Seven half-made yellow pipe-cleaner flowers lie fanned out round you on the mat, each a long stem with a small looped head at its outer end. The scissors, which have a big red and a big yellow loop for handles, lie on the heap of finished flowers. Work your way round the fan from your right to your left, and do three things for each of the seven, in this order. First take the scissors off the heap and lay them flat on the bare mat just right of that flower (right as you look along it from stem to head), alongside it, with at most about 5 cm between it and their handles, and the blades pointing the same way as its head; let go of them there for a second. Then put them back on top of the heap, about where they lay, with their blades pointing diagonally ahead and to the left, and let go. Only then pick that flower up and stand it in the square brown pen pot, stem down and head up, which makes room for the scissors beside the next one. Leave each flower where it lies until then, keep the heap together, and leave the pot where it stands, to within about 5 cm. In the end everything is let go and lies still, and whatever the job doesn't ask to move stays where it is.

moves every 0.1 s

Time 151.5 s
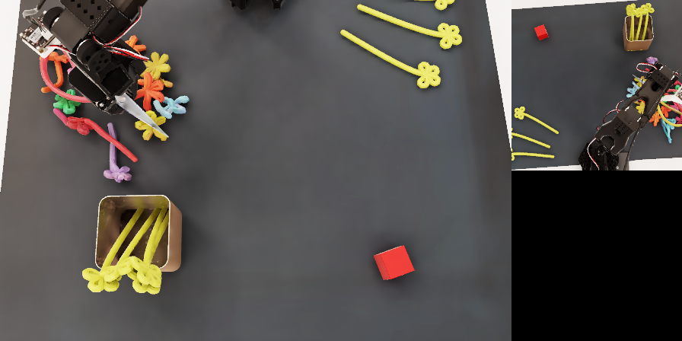C576 R462632301501600502564497577016

R499496499
R499496499
R499495498
R499495498
R499496499
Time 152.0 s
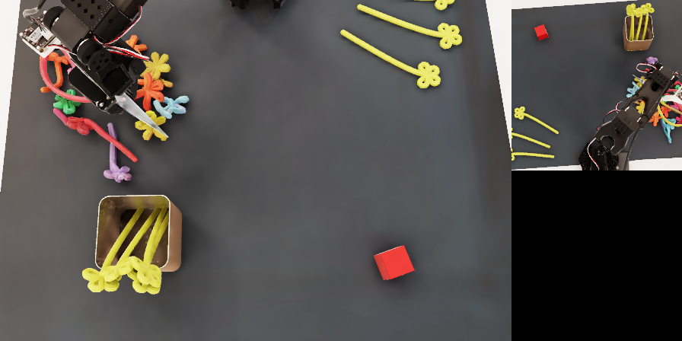C576 R462631301501600502564498577016

R500497499
R500498499
hold
hold
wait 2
R500500500500500500514
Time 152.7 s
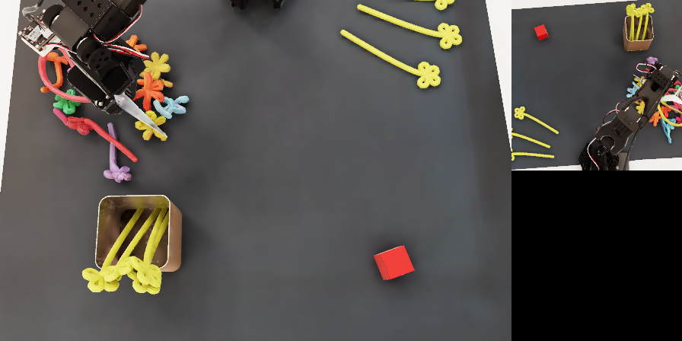C576 R462631301500600501564499577017

R500500500500500500509
R500491499499500501506
R501483499
R507480496500494500493
R513481492499487501493
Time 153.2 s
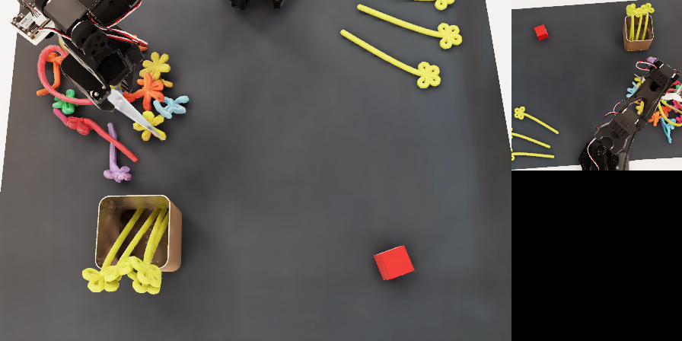C576 R463624300499600500561501579021

R520490491499482501495
R522499492500481501500
R523503494501481500500
R522503495500480501500
R522503496500480501500
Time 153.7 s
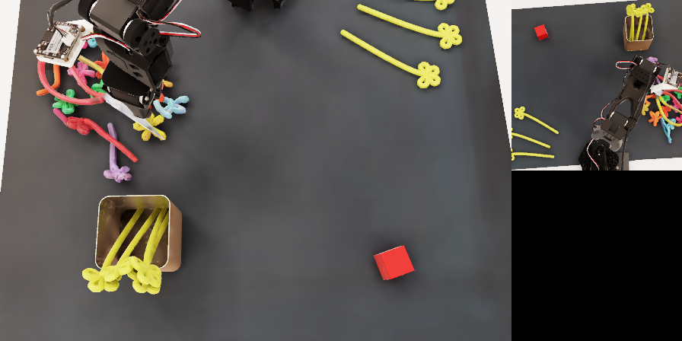C576 R474622296497600497531504595018

R522503496500481500500
R522503496500480501500
R521503496500480501500
R520502497500481501500
R520502497499481501500
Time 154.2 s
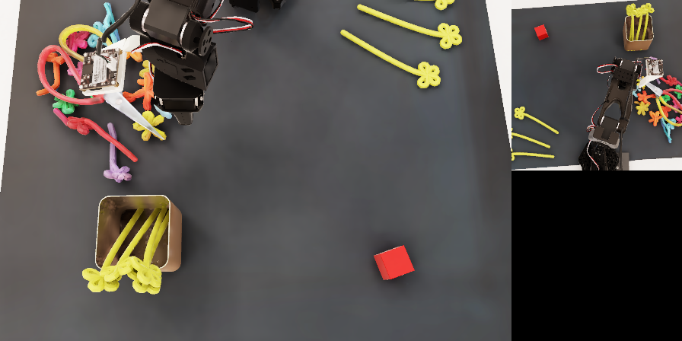C576 R484623295497600495500505600018

R520502497500480501500
R520502497500480501500
R519502497499480501500
R519502498500480501500
R519502498500481501500
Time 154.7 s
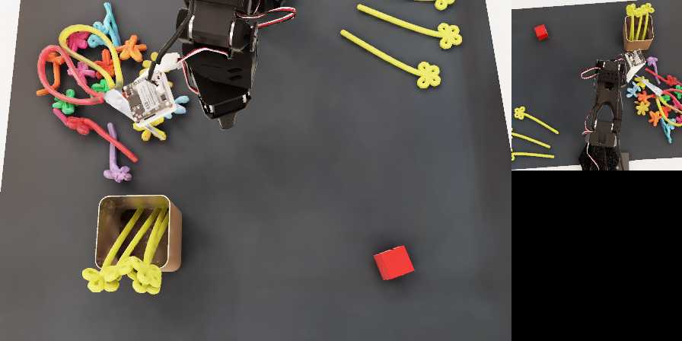C576 R495623293497600493462506592018

R520502499499481501500
R520502500499480501500
R519502500500480501500
R519502500500480501500
R519502500499480501500
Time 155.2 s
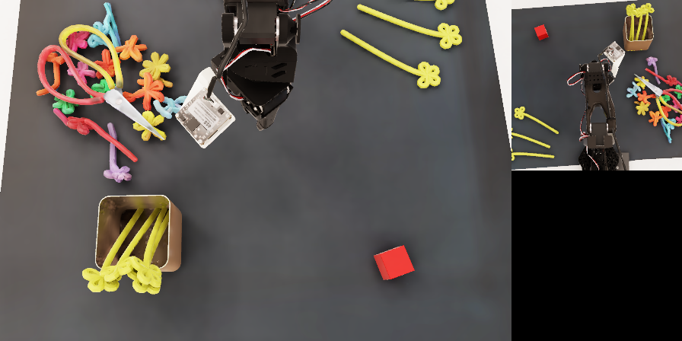C576 R504624293498600491435506576018

R519502501499480501500
R519501502499481501500
R518502502499481501500
R518502503499480501500
R518502504500480501500
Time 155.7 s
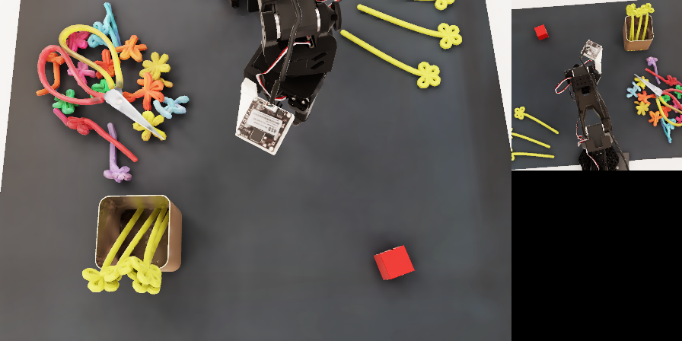C576 R514624295501599488411506545018

R519502505499480501500
R518502506499480501500
R518502506499481501500
R518503506499481501500
R517503507499480501500
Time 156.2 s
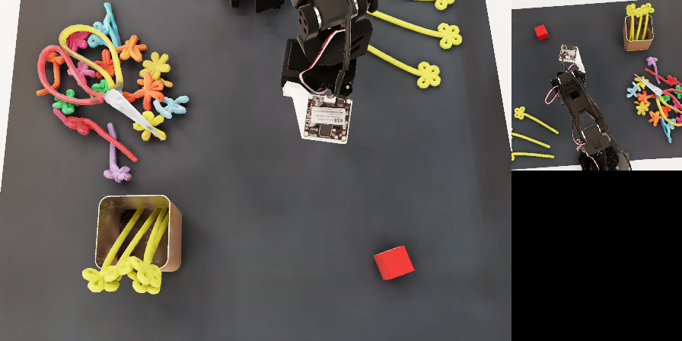C576 R522624297503599487401505515018

R516502508499480501500
R517502509499480501500
R516503510499481501500
R515503510499481501500
R515503511499480501500
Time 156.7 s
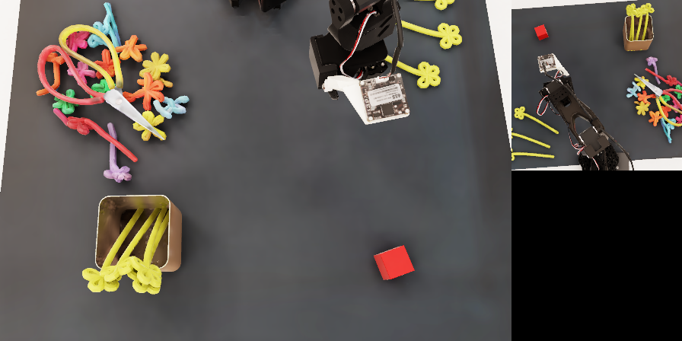C576 R531625303507599486403504477018

R515503511499480501500
R514504512499480501500
R514504513499480501500
R513504514499481501500
R513504513498481500500
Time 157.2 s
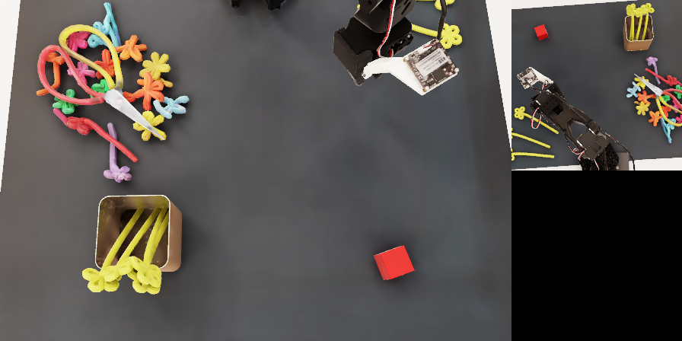C576 R538626308510599487415502448018

R507503508499488500500
R506502508499490501500
R507503509499487501500
R507503509499487501500
R504502505500493500500
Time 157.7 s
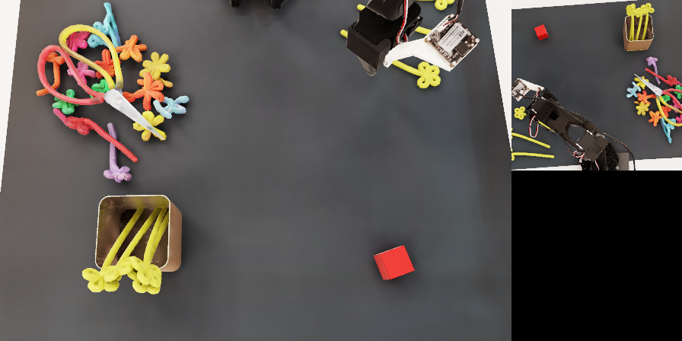C576 R542627313513598487429500430018

R503502505500494500500
R504502506499492500500
R504503507499491500500
R505503507499491500500
R504503507500492501500
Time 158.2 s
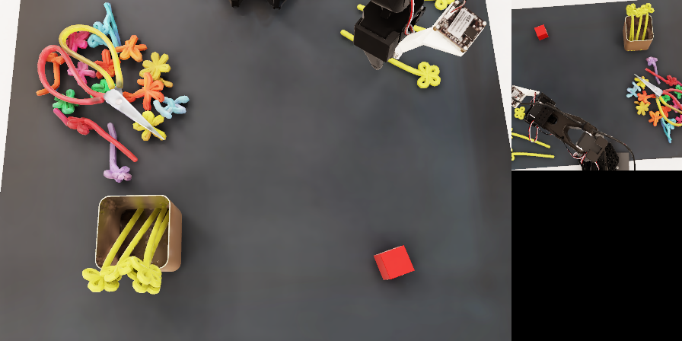C576 R544628316514598487438499421018

R502502504500495501500
R500502502
hold
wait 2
R506504502503497504500
R511508502505495507500
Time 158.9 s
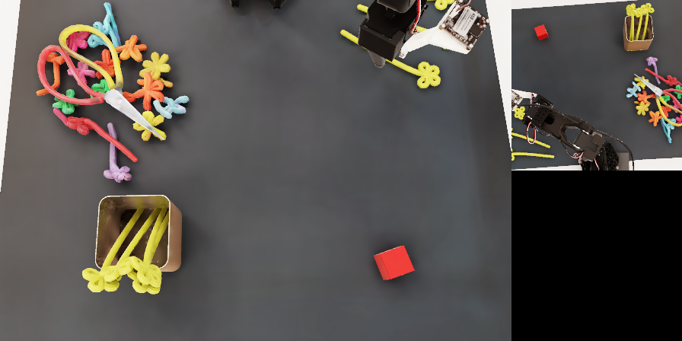C576 R545630317511599490442498418018

R515510503506493509500
R515513504507493511500
R511514503505495508500
R506514502503497504500
R502512501
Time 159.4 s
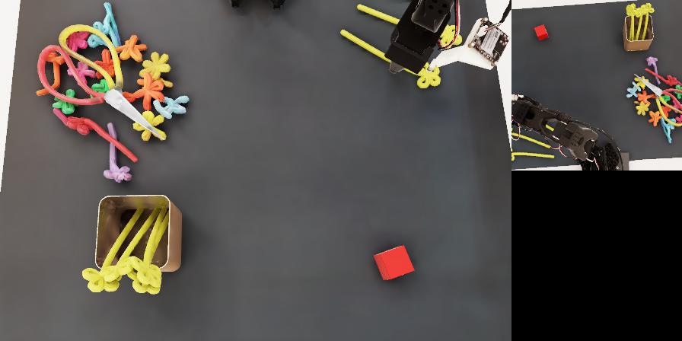C576 R550636318499600499450498414018

R501511501
R500508500500500500488
R499505501501500501488
R497504501501500502493
R497503500
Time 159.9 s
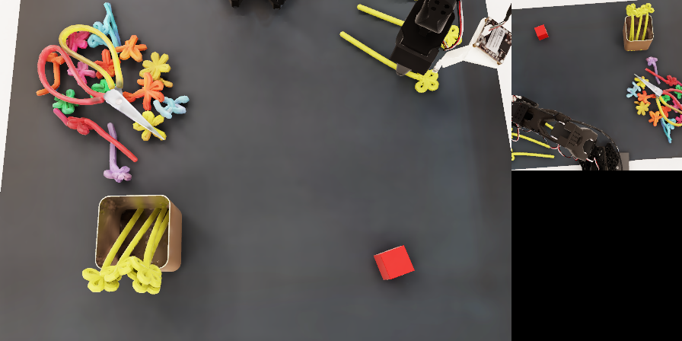C576 R553637318502600497451498413003

R497503501
R497504500
R497503500
R497496501
R498488500
R499479497498502497500
R502472493495503492500
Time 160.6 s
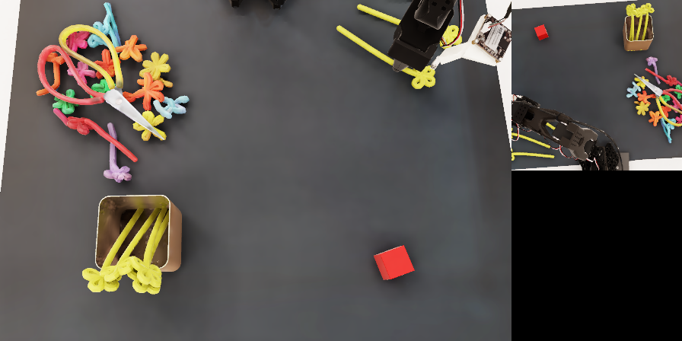C576 R551633318502600497450498413003

R502473491493504489500
R501477491493504489500
R501484494495503493500
R502492497498501497500
R502496498
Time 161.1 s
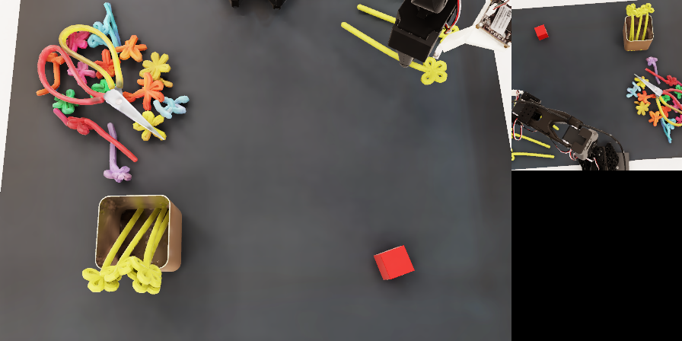C576 R551627316511599491447498415003

R502495498
R502495498498501497500
R501495498
R501496499
R501498499
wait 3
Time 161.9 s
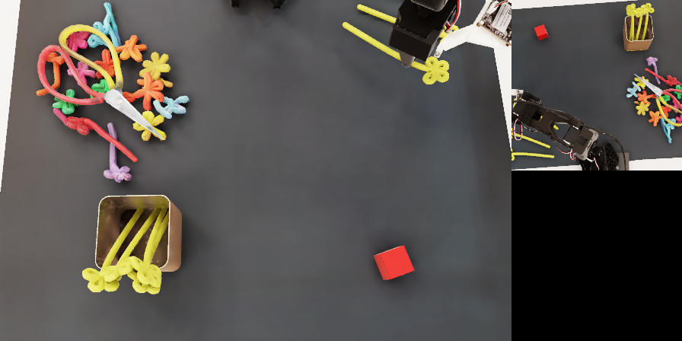C576 R551626315512599490446498416003

hold
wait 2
R499498495499502499500
R499495489498504497500
R498491481496507494500
R496488475494509492500
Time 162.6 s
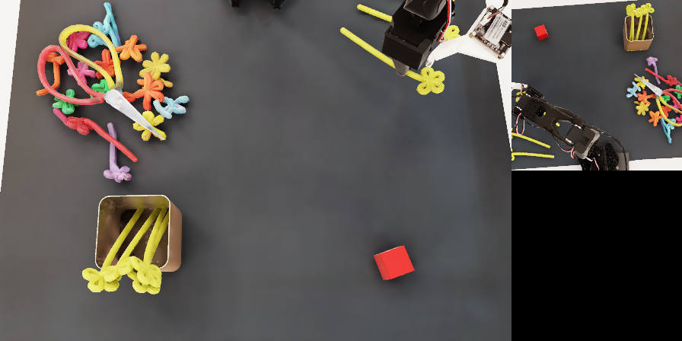C576 R549624310514598487439498421003

R495486471492511491500
R494486470492511491500
R492486470491510492500
R490486470490510492500
R488486471490511493500
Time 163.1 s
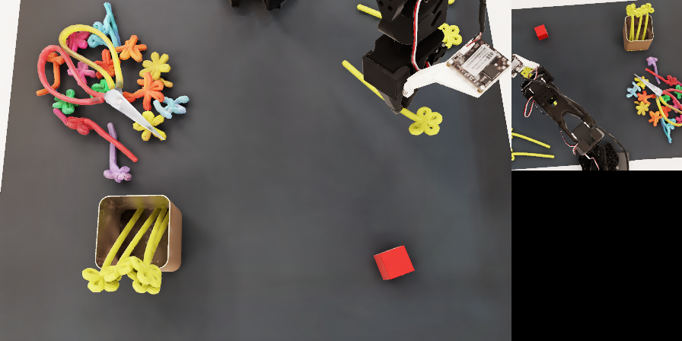C576 R545618295524592469424498435003

R487486472491510494500
R486486473490510494500
R485487473490510494500
R482487474490510495500
R481487475490510496500
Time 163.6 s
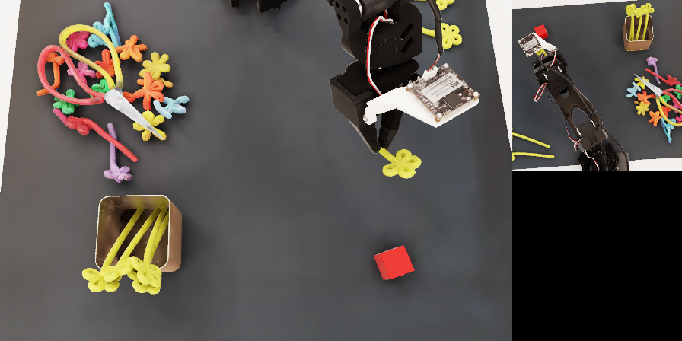C576 R537611281525583450412497452003

R480487477490510497500
R479487477490509497500
R477488478490510498500
R476488479490510498500
R475488480490509499500
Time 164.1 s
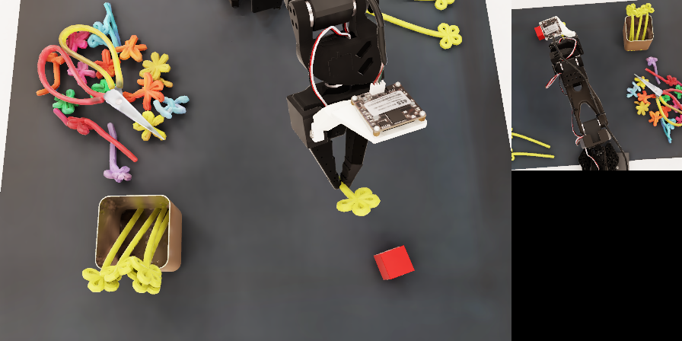C576 R525604270518570431405495470003

R474489481490509499500
R474490483491510499500
R473490484492509500500
R472489485491509500500
R472489485490509501500
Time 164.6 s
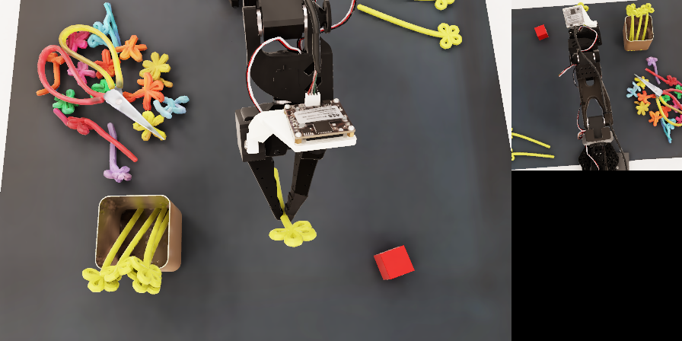C576 R511598261506558418401493488003

R471490487491509501500
R470490488492509501500
R470490490492509502500
R470490491491509502500
R468492493492509502500
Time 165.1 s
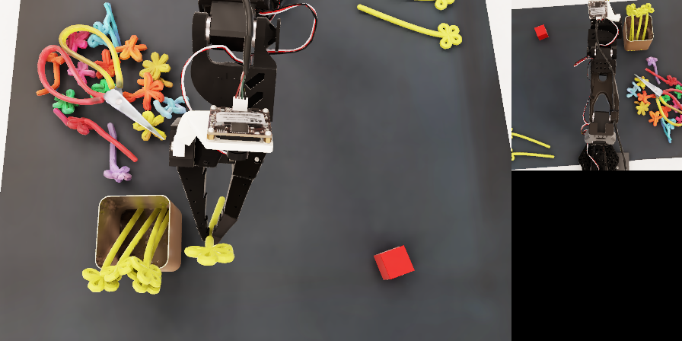C576 R495592255490544411401492507003

R468492494494509502500
R468493495495509502500
R468493496495509502500
R467498499496509502500
R468501500497509502500
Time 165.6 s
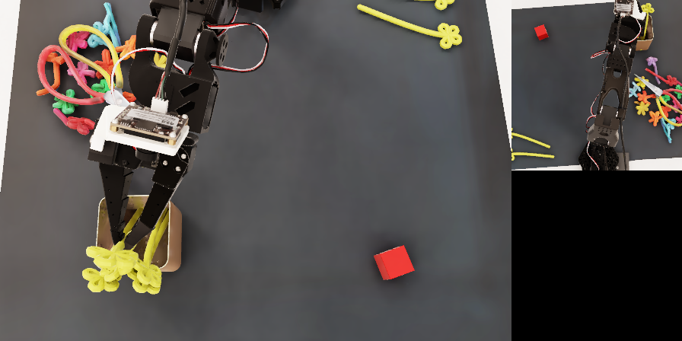C576 R478589254474536411404490525003

R474513502499507502500
R481523503500505502500
R491532504502502500500
R497532503503501500500
R499523502
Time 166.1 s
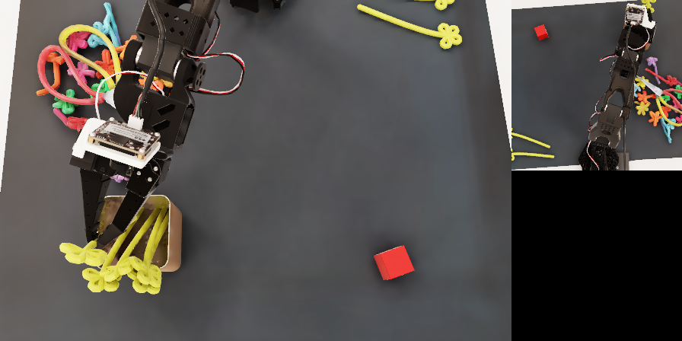C576 R471599254467534412406489531003

R499519501
R499519501
R500520502503500500500
R500515502
R500510501
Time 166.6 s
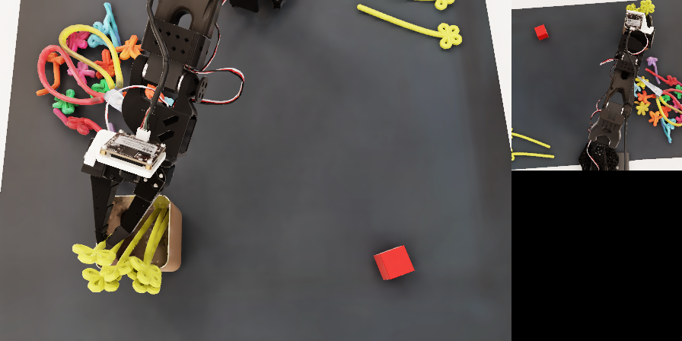C576 R471606255467535412406488531003

R500509501
R500509501
R500511501
R500511501502500500500
R499510501
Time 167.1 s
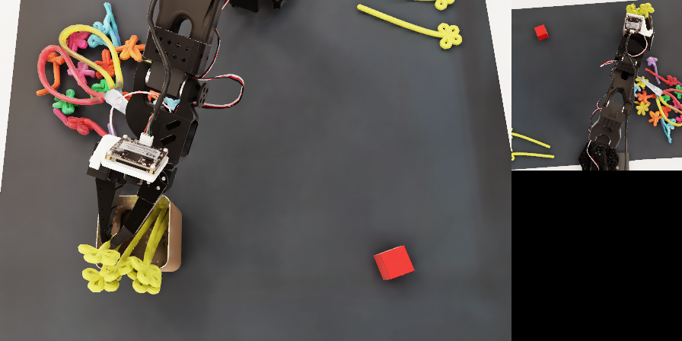C576 R471610255467535413406488531003

R500507500
R500505500
R500503500
R500502500
R500502500
R500502500
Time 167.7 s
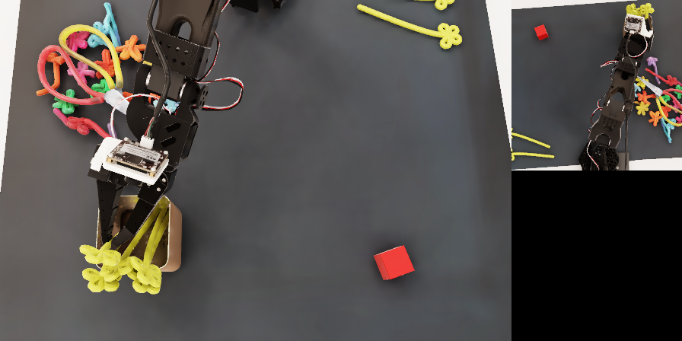C576 R471611255467536413406488531003

hold
hold
hold
R501500500500500500511
R500501500500500500511
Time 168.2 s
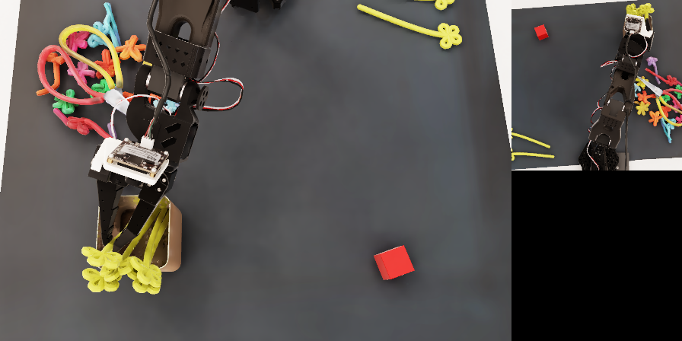C576 R471611255467536413406488531008

R503499508504500499508
R507496516507500497500
R509492523510501494500
R510492527512502492500
R507494525509505489512
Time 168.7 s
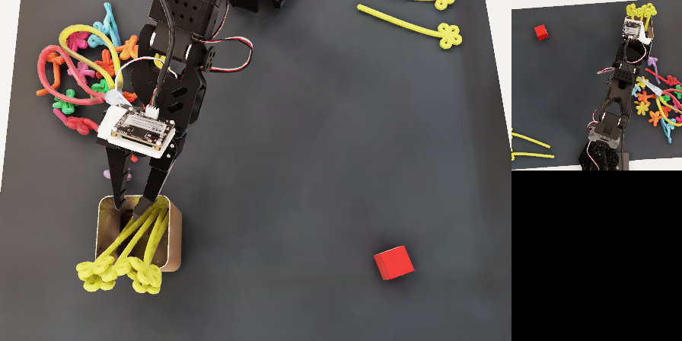C576 R474609265468552421405490531015

R504497523507509486512
R502500520507510486508
R500501516505511486500
R499502514504512486500
R498502513503513487500
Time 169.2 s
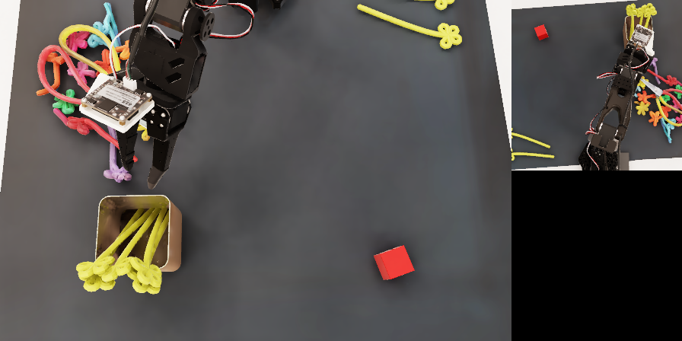C576 R474611274470568434413508548024

R497502511502513487500
R496503510502514488500
R497503509501514488500
R497504510502515488500
R497503510502515488500
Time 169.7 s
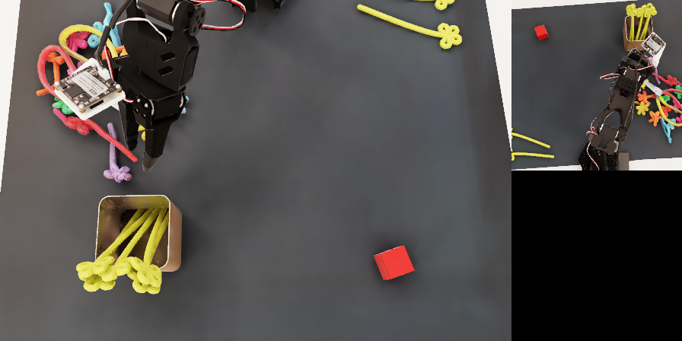C576 R473614280472579445431523569024

R496503509501515489500
R497503508501515489500
R497503508502515489500
R497503509502515490500
R497504510502516490500
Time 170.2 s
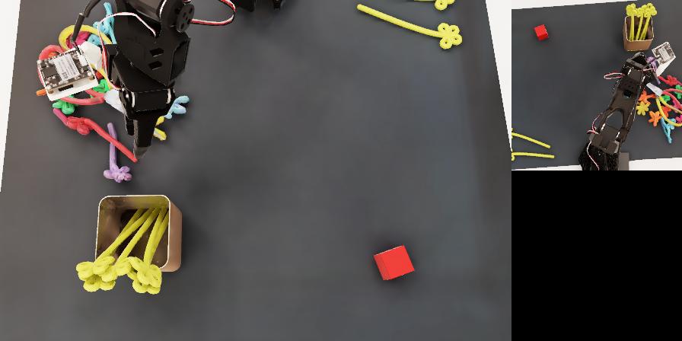C576 R471616284474585455458532585024

R497504509502516490500
R497504509503516490500
R498504509503516490500
R498505509503516491500
R498504509503517491500
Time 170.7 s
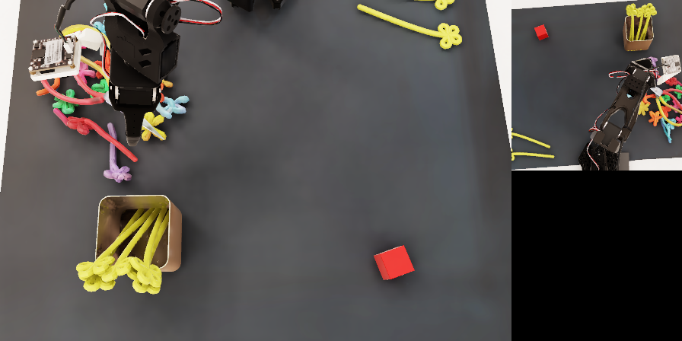C576 R469619289478592467489532594024

R498504509503517491500
R498504508503517492500
R498505508503517492500
R498504509503517493500
R498504509503517493500
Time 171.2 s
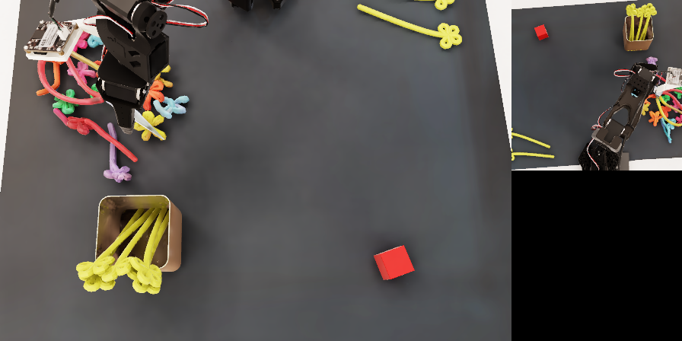C576 R468621293483596478523526594024

R498504508503516493500
R499503508504514494500
R500502506503511495500
R500502506502511496500
R499503507503513495500
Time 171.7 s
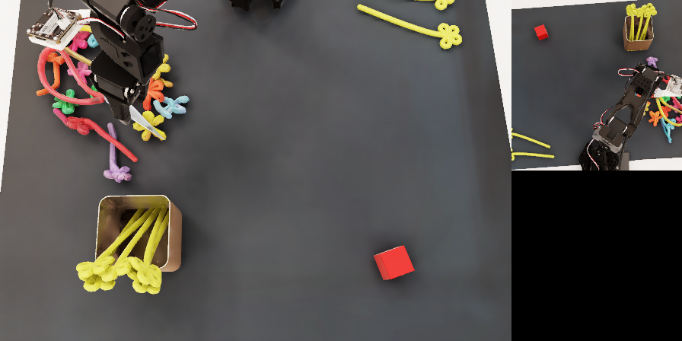C576 R468623296488598486545518587024

R499503506503512495500
R500501503502506498500
hold
hold
hold
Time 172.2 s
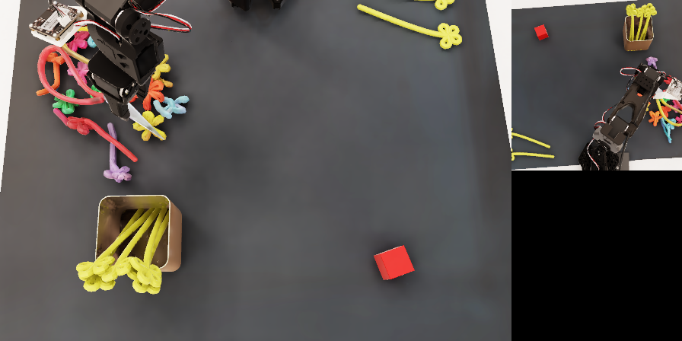C576 R468624297490599489552515584024

R495503504503504497500
R490506507505507495500
R488510508506509494500
R489511508506508494500
R492508506505505495500
